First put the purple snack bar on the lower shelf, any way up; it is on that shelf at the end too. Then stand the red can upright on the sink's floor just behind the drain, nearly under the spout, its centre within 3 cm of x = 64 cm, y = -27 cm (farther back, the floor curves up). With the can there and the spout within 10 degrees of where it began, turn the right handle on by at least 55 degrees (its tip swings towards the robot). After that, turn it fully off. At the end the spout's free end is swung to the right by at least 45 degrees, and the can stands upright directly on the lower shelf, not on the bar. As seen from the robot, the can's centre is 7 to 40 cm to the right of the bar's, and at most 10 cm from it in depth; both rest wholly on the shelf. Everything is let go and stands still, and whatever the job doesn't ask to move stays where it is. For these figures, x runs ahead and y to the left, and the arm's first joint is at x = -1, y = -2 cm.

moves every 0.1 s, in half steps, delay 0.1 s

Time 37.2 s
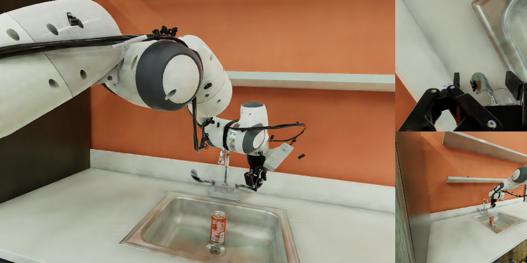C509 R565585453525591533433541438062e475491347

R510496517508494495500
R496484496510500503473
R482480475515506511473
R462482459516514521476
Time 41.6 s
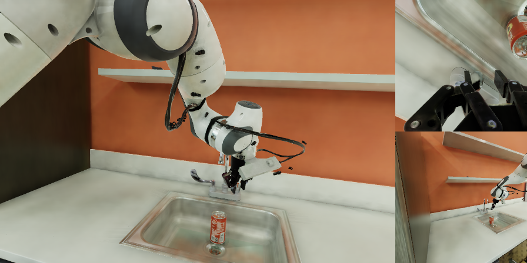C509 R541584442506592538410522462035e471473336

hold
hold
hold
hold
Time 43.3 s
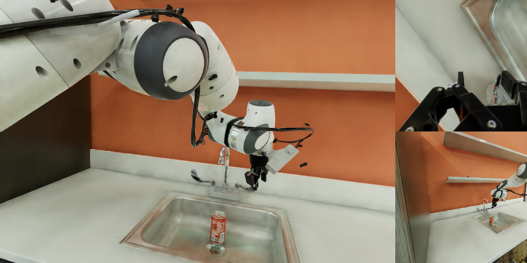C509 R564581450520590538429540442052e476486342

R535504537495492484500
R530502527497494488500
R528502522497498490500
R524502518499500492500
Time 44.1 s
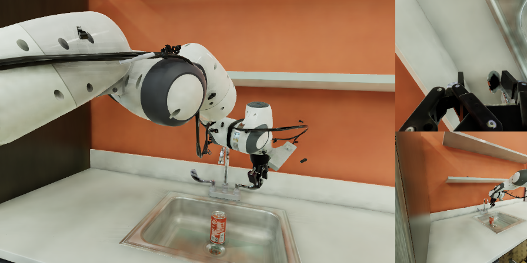C509 R568582457523590537435543438052e477496347

R520500520501500492500
R517488517503500492531
R517474513503500492531
R506450499503502492528
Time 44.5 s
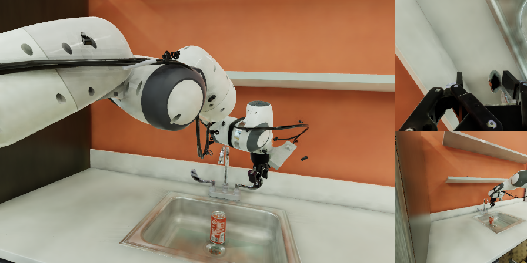C509 R568582457522591536435541437055e477498348

R494432482503502494519
R472420458506514499510
R452416436510526505500
R437426417513538513500
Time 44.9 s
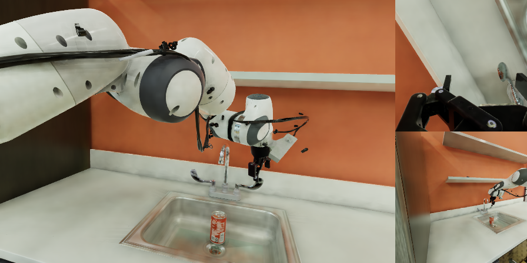C509 R569575459525589538436544438083e476495347

R426440406516546519500
R421452400518550523500
R419458399518552523500
R417464403518552523500
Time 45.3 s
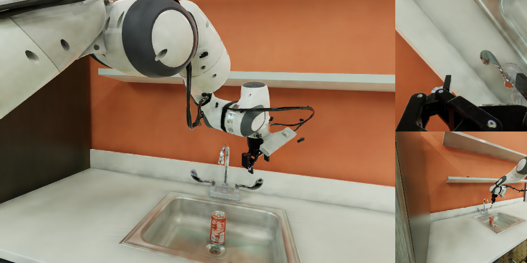C509 R562565451526588541421543457083e471477340

R414464407518552523500
R410466413518552523500
R409468420518552523500
R407472428520552522500
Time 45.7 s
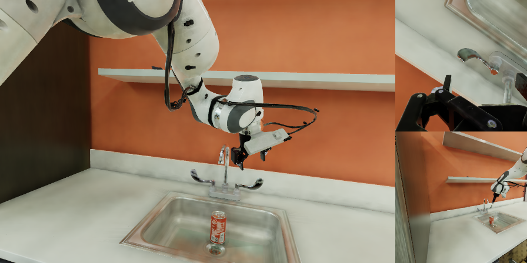C509 R552561443525587543409536480083e464465334

R404474436520552522500
R399480447520552522500
R394482453520552522500
R392484459520552522500
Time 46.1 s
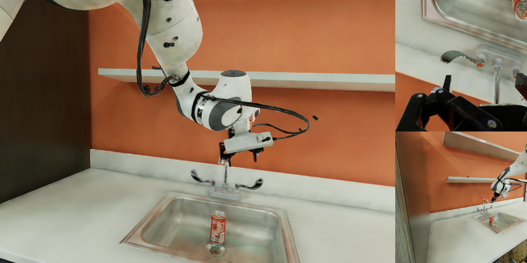C509 R541558439524586546403525505083e457457330

R394484459520552522500
R405486468520552522500
R414486477518552523500
R450492502513540515500
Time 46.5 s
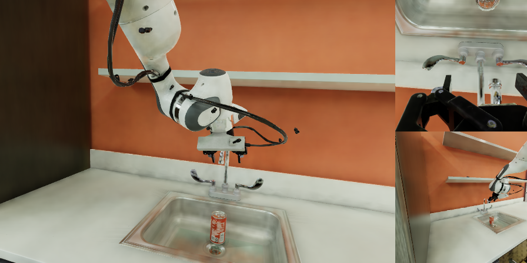C509 R527557438524584548405511529083e449452328

R482496520509526509500
R507500530506516503500
R518500521504512500500
R526506524504510500500
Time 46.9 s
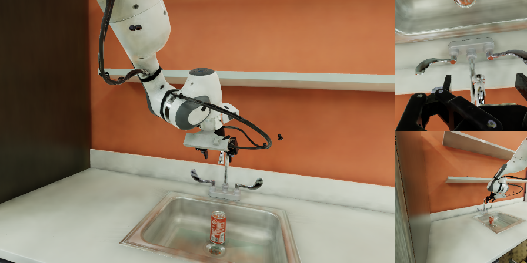C509 R522556442524584549408504539083e446451330

R524510526502508498500
R525510528
R520508526
R518506525
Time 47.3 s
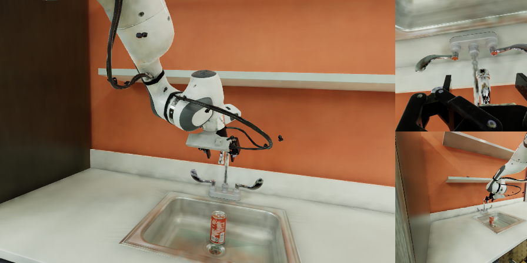C509 R524557445525583549409504541083e448453333

R518506521
R516506517
R515506515
R513506511
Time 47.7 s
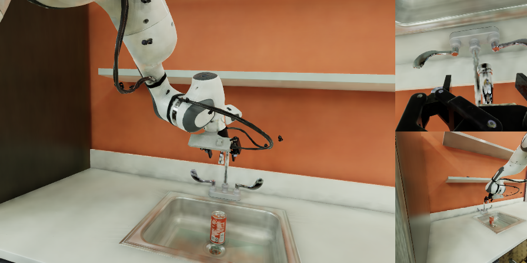C509 R526558449526583550409504541083e449455335

R511504507
R508504501
R506504497
R506502495
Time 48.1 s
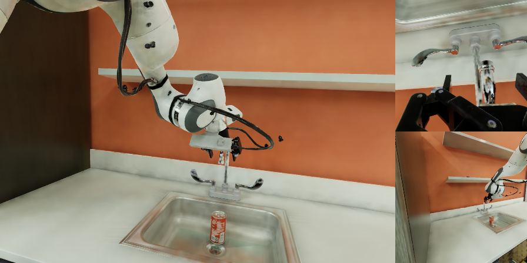C509 R527558451526583550409504541083e450456336

R504502496
R504502496
hold
hold
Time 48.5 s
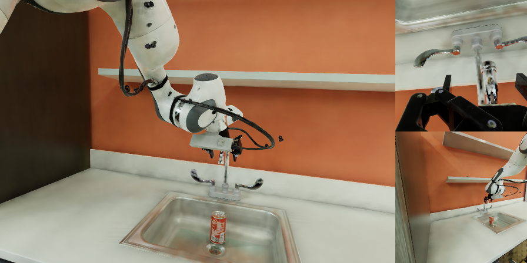C509 R528558450527583549410504543083e450456336

hold
hold
R518500494500496500500
R537500489500492500500
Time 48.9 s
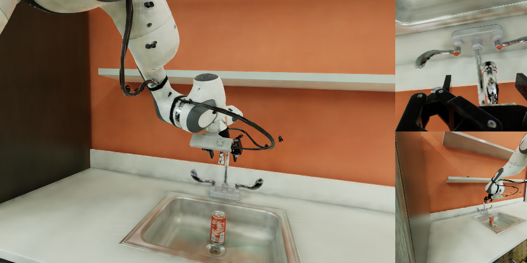C509 R528558450527583549410504543083e450456336

R557500487498486500500
R571498486500482500500
R580498495500472500500
R583498505500464502500
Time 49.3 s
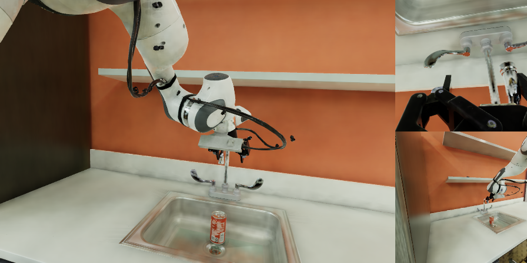C509 R535559447525584548408505539083e454458335

R586498521502456502500
R591498532504454502500
R589498549504452500500
R586498561506452499500
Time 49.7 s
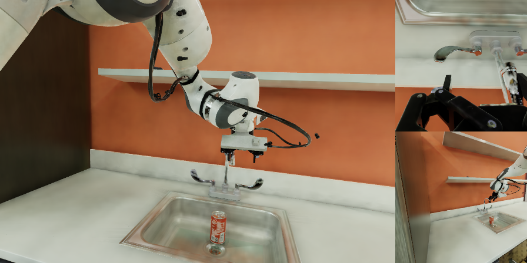C509 R543558447516586548403505523083e463462333

R574498570508456499500
R569496574508460499500
R552496562508472497500
R538494547510484497500
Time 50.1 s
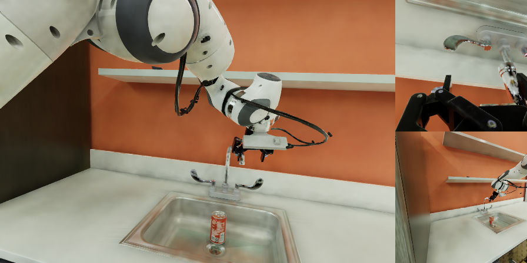C509 R553559453503587549400503501083e472474336

R511490507510490497500
R487484471508492497500
R473480448508494497500
R456488428506500497500
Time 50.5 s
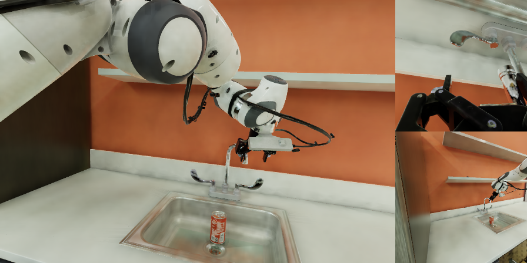C509 R556560454502587550400503498083e475478337

R437494417506506497500
R426502416504508498500
R419520423502518498500
R418536431500526498500
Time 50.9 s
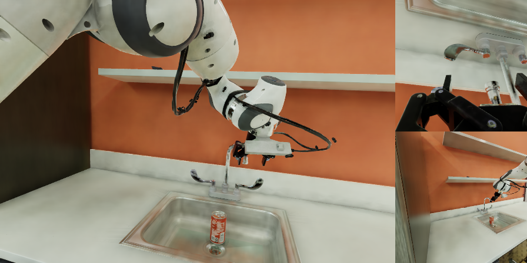C509 R551562446503586551400503502083e473471331

R423542440500530500500
R425550444498536500500
R429552446500540500500
R435546449500538498500
